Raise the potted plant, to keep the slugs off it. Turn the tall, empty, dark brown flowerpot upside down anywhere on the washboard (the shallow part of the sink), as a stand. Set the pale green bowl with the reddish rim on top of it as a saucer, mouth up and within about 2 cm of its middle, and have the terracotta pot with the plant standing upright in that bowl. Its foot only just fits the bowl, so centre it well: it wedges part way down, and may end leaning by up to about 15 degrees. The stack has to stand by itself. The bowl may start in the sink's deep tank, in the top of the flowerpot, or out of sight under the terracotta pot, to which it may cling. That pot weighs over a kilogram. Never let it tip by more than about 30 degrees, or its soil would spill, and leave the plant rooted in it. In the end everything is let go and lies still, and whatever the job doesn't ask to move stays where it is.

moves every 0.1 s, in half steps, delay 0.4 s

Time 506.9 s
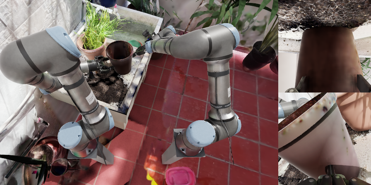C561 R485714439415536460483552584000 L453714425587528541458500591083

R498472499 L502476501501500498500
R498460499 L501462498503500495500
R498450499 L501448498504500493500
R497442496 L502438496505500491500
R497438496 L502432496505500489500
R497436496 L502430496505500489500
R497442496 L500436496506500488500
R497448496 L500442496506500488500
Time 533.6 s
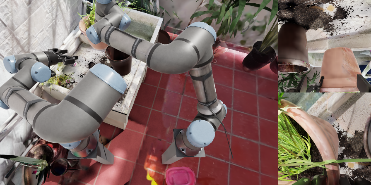C561 R435679448469593521549534420013 L402675408547554569417500556083

R655498580
R665500587
R671502592
R672504595
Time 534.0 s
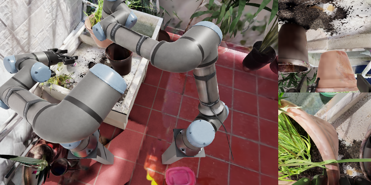C561 R445679454469593521549534420013 L402675408547554569417500556083

R672508598
R672510599
R670512603
R657542597
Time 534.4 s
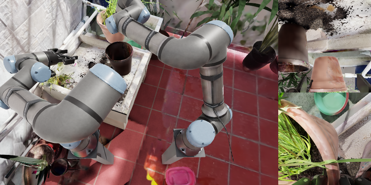C561 R464679464469593521549534420013 L402675408547554569417500556083

R645568590
R607612568
R573646551
R542666533
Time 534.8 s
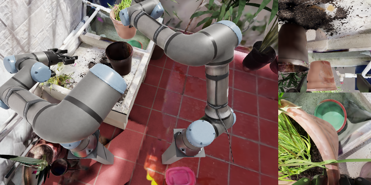C561 R484679476469593521549534420013 L402675408547554569417500556083

R521678520
R499662515
R482644513
R470614514
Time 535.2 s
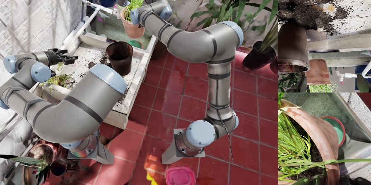C561 R498690485469593521549535420013 L402675408547554569417500556083

R462588512
R461566509
R466550509
R474532507
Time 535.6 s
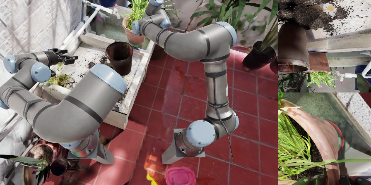C561 R499707487469593521549534420013 L402675408547554569417500556083

R484522505
R490514502
R495510502
R497506501
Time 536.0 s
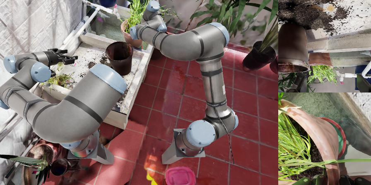C561 R494717489469593521549534420013 L402675408547554569417500556083

R498506499
R500504500
hold
hold
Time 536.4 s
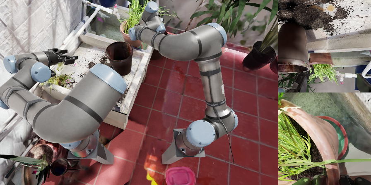C561 R493719489469593521549534420013 L402675408547554569417500556083

hold
hold
hold
R499504497
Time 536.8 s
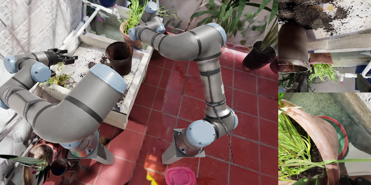C561 R493720489469593521549534420013 L402675408547554569417500556083

R499508493
R497518489
R497528485
R496532487
R498534490
R499532493
R500530496
R499522497
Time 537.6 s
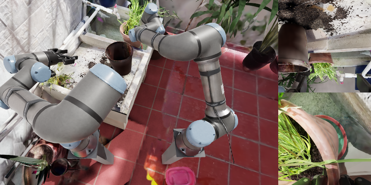C561 R492721489469593521549534420013 L402675408547554569417500556083

R499516497
R501510498
R501506498
R501504498
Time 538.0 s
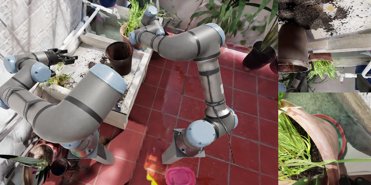C561 R492725488469593521549534420013 L402675408547554569417500556083

hold
hold
hold
hold
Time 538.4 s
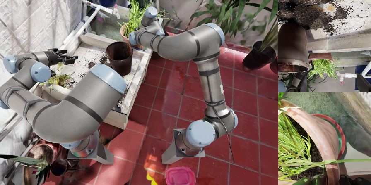C561 R492726488469593521549534420013 L402675408547554569417500556083

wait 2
R500502500
R500504500
R500504500
R500506500
R500506500
R500506500
R500506500
R500508500
R500508500
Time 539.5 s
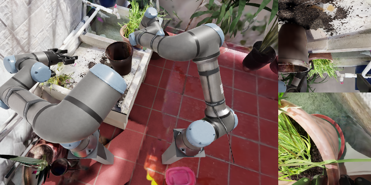C561 R492727488469593521549534420013 L402675408547554569417500556083

R500508500
R500508500
R500506500
R500506500
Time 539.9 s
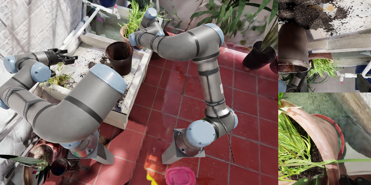C561 R492728487469593521549534420013 L402675408547554569417500556083

R500506500
R500506500
R500508500
R500508500
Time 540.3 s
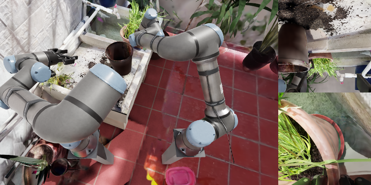C561 R492729487469593521549534420013 L402675408547554569417500556083

R500508500
R500508500
R500508500
R500506500
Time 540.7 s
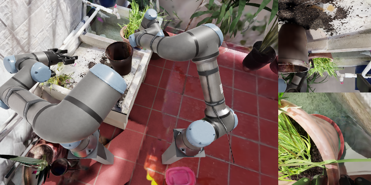C561 R492729487469593521549534420013 L402675408547554569417500556083

R500506500
R500506500
R500506500
R500508500
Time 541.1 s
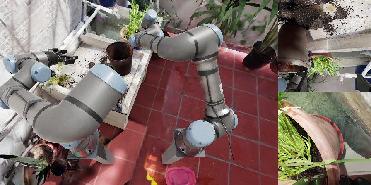C561 R492730487469593521549534420013 L402675408547554569417500556083

R500508500
R500508500
R500508500
R500510500
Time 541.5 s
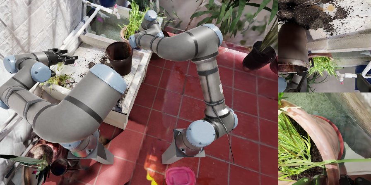C561 R492731487469593521549534420013 L402675408547554569417500556083

R501510498
R501512498
R500500500
hold
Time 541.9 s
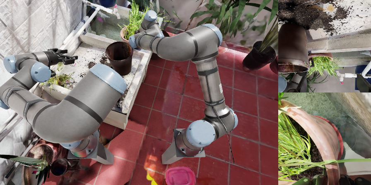C561 R492732488469593521549534420013 L402675408547554569417500556083

hold
hold
hold
hold
hold
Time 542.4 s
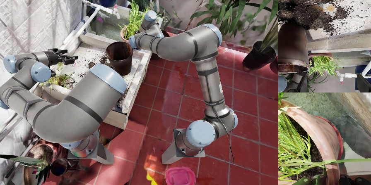C561 R492732488469593521549535420013 L402675408547554569417500556083

hold
hold
R500498500
R500494500
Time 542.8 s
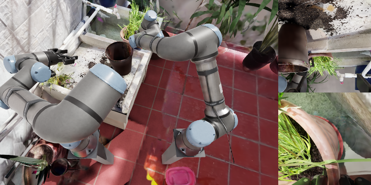C561 R492732488469593521549534420013 L402675408547554569417500556083

R502490505
R502486510
R503486520
R505486530
R509492534
R509496536
R510498530
R506500523
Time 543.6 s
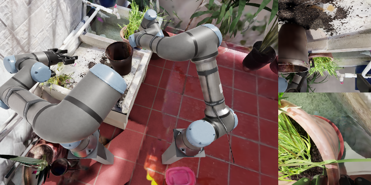C561 R492731489469593520549534420013 L402675408547554569417500556083

R505500516
R504500509
R504498506
R503498504
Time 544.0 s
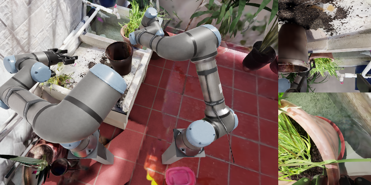C561 R493730492469593520549534420013 L402675408547554569417500556083

hold
hold
hold
hold
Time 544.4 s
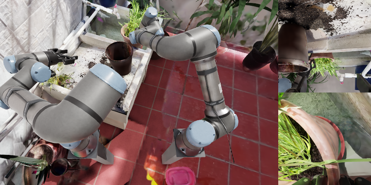C561 R493730494469593520549534420013 L402675408547554569417500556083

hold
R504500506
R506500514
R514500530
R520502544
R528502559
R531502570
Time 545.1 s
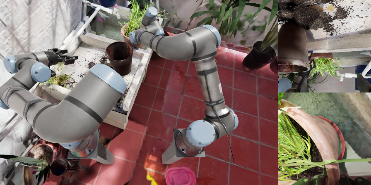C561 R494730494469593521549534420013 L402675408547554569417500556083

R534502574
R533502571
R528502559
R523502548
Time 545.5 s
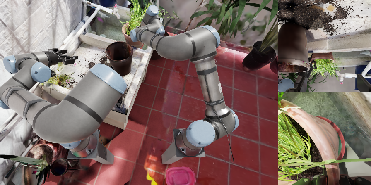C561 R496730499469593521549534420013 L402675408547554569417500556083

R515502532
R511502519
R506502510
R503502504
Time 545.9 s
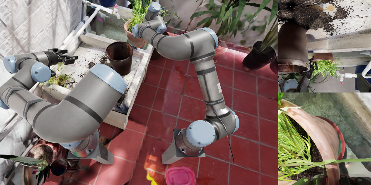C561 R500730507469593521549534420013 L402675408547554569417500556083

hold
hold
hold
hold
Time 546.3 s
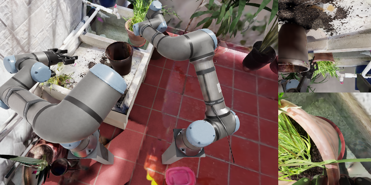C561 R501730510469593521549534420013 L402675408547554569417500556083

R499504497
R497504496
R498504495
R498506495
R497506496
R496504498
R496504498
R496506498
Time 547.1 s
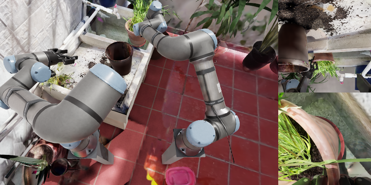C561 R501731510469593520549534420013 L402675408547554569417500556083

R498506499
R498508499
R498510499
R498510499
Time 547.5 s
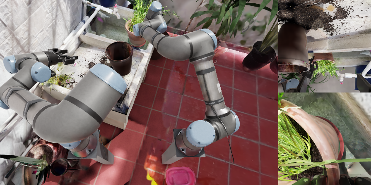C561 R501731510469593520549534419013 L402675408547554569417500556083

R498510499
R498512499
R499512497
R500500500
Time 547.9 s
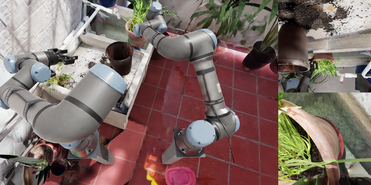C561 R501732510469593521549534420013 L402675408547554569417500556083

hold
hold
hold
hold
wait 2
